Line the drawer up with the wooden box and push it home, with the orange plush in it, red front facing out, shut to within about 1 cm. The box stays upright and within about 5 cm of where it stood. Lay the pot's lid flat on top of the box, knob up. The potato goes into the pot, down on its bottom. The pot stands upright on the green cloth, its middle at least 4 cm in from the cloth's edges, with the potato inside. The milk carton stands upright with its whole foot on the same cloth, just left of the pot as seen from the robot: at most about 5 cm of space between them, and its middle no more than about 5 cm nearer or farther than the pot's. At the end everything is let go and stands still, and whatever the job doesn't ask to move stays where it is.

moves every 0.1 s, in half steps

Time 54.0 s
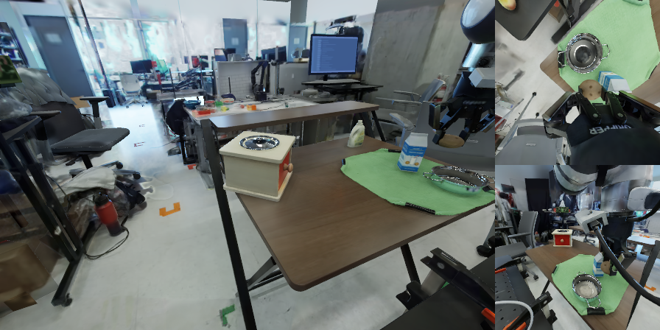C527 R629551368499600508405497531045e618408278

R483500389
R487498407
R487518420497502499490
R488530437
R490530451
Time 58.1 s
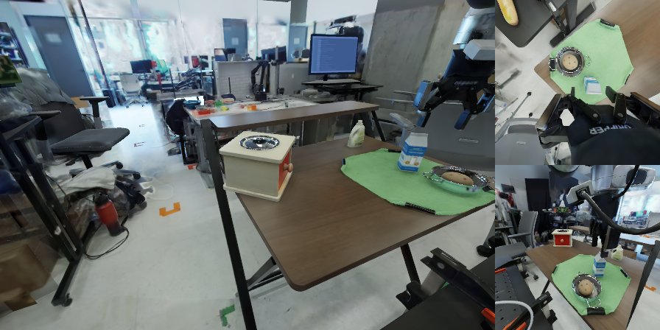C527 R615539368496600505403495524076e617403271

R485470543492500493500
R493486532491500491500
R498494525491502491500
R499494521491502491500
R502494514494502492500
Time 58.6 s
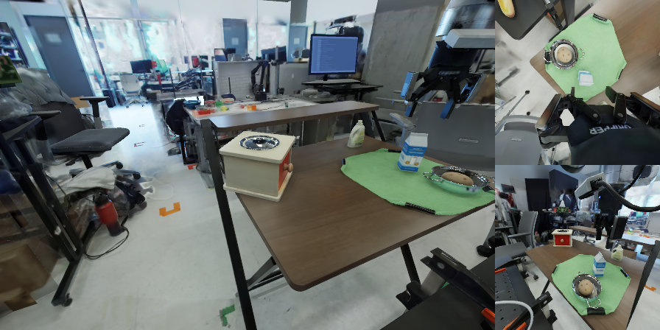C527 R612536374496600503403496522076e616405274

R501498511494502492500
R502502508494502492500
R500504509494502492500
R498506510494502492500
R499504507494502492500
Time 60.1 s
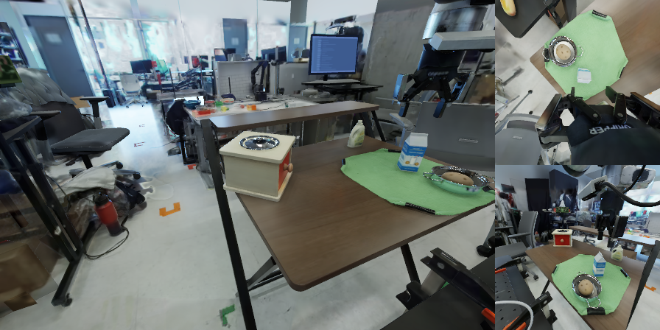C527 R611536377500600500403500523076e614408277

R504500500
hold
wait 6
R507512490501508502500
R510522480501516502500
R510544480501516502500
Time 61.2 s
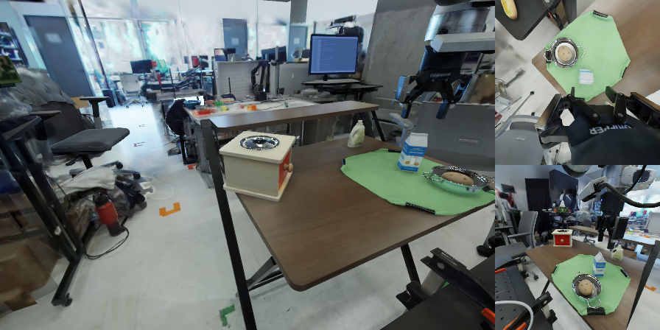C527 R612537377501600499403501525076e614408277

R506560484501514502500
R498568492504510503500
R495568498504506505500
R492558502504506505500
R488546503504504505500
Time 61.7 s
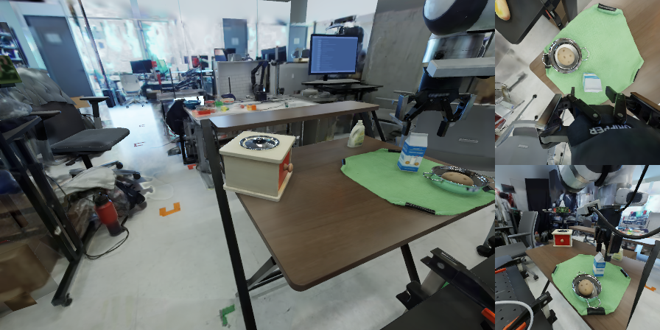C527 R615549374503600498404504529076e612412281

R487536506505504506500
R487528506505504506500
R488524508503504507500
R488522508503504507500
R488522508503504507500
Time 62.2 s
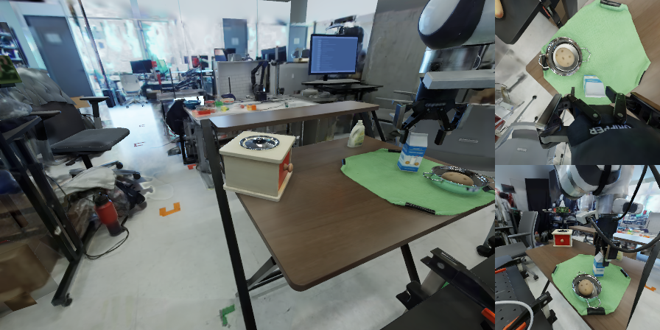C527 R614554373503600498405504529076e611414283

R489522510506502508500
R490520511506502508500
R490514511503502507500
R491508509503502507500
R489504510503502507500
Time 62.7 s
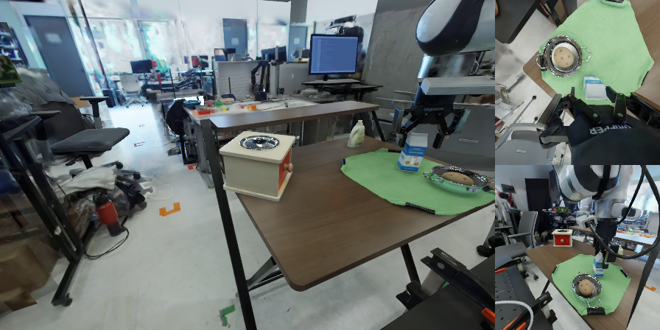C527 R614556374503600498405504530076e611416284

R489502510503502507500
R489504510503502507460
R493504508503502507460
R496504506503500505460
R499502503502498504460
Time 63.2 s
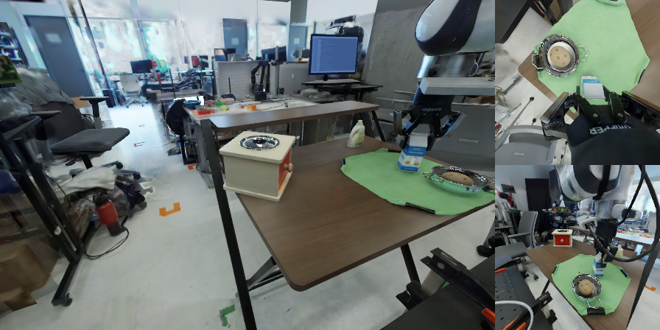C527 R613556375500600499405500531050e612416284

R500500500501498502460
R497500499500500500460
R497500499500500500461
R497500499500500500462
R499500498500500500462
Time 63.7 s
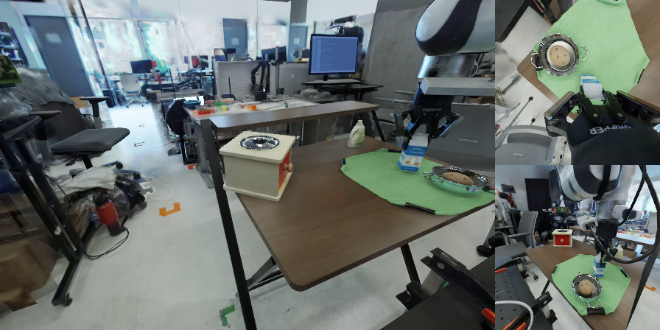C527 R613556375499600500405500531038e612415284

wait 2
R497476495
R497452493
R479424470499494498490
R465400448499486498490
R455406417498474496490
R456422397496466497490
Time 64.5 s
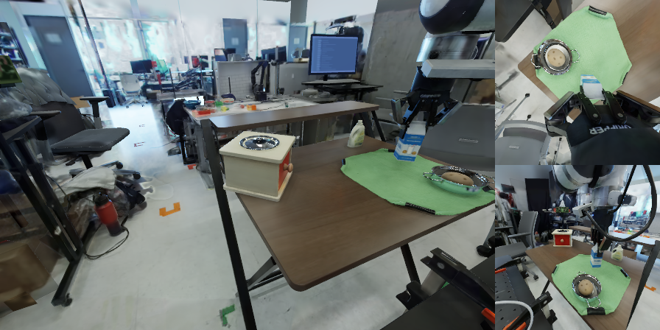C527 R606547373498600502403498523038e612410278

R467444396496466495490
R474464393496464495490
R476476392498460496490
R479482404498464496490
R490504408501462497490
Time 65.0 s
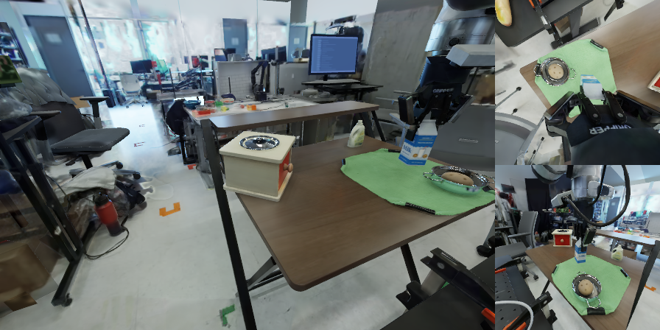C527 R599543358499600499400499504038e613402269

R500518416501462497490
R509528425501464497490
R518532443501468497490
R522528461501474497490
R522524476503478496490
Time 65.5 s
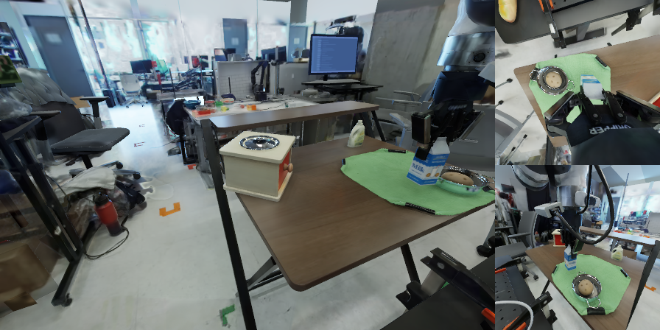C527 R599550347499600499402499482038e613401267

R518516487501484497490
R514518493501490497490
R511518495501494497490
R509520496
R507520497
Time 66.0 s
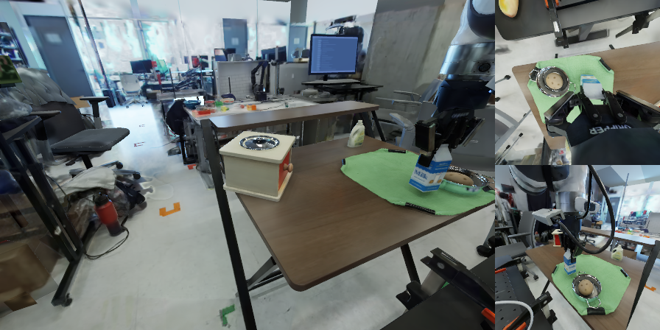C527 R600553346499600499402499478038e613402269

R507520497
R505520497
R506516499
R506510499
R504504500
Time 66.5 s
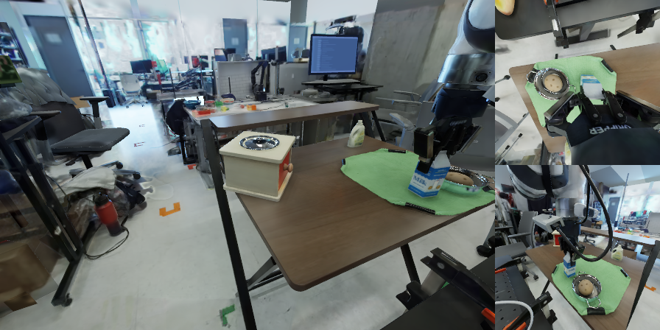C527 R600556345500600499403500478038e612404271

R505500502
R505498502
R504498500
R504498500
hold
hold
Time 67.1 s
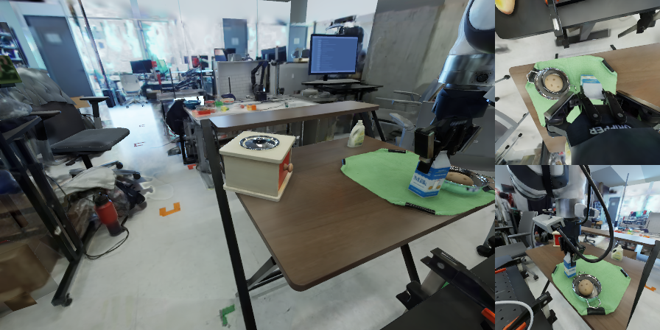C527 R601556346500600499403500477038e613404271

hold
R502498499500498500534
R500498500500500500534
R500498500500500500534
R499498498500500500527
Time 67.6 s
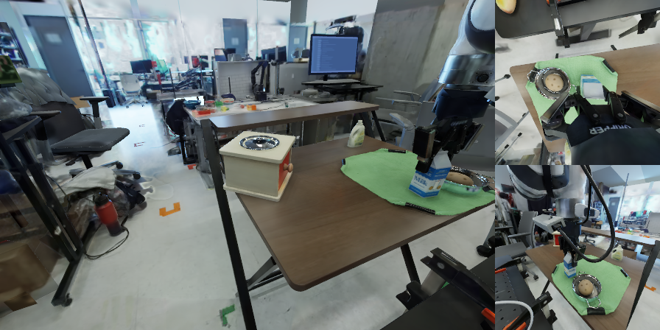C527 R601557346500600500403500476057e613404271

R499476498500500500519
R499454498500500500510
R499420498
R501392493
R504382489
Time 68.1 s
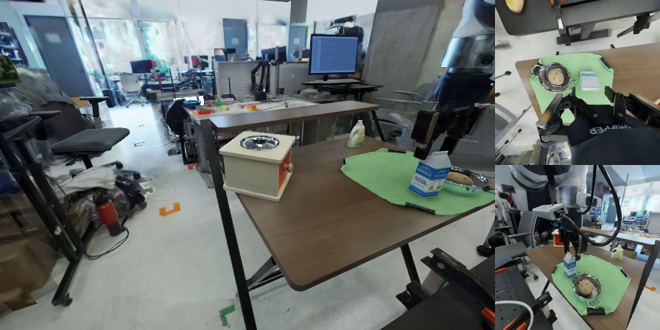C527 R600550347500600501403500475072e614401268

R504380485
R504416480
R503452479
R502482477497504499500
R501498479495504498500
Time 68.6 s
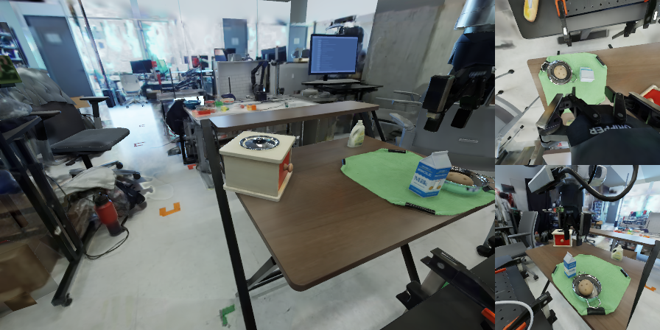C527 R601535348499600502403500474072e619395257

R502500481495504498500
R499498485497504499500
R499496489
R498496492
R500494496
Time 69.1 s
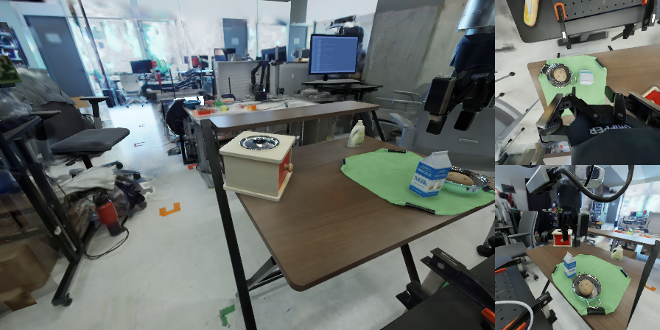C527 R601536346500600500403500476072e618395257

R501496497
hold
hold
hold
hold
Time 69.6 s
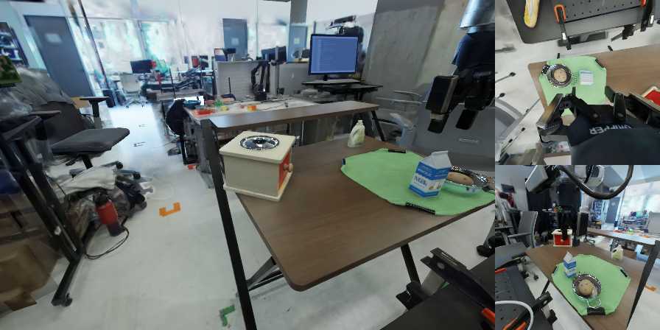C527 R601535345500600500403500476072e619395256

hold
hold
hold
hold
hold
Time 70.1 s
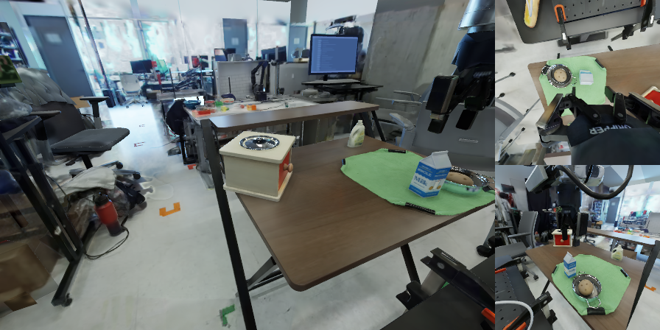C527 R601535345500600500403500476072e619395256

hold
hold
hold
hold
hold
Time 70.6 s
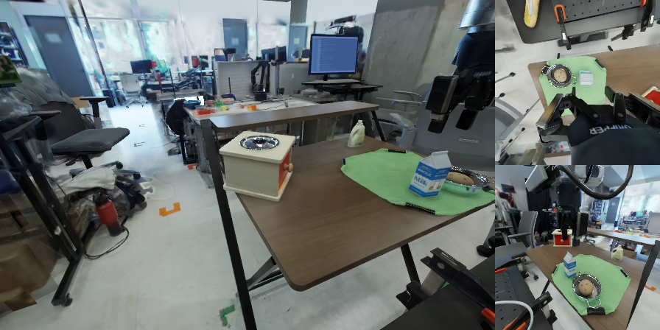C527 R601535345500600500403500476072e619395256

done
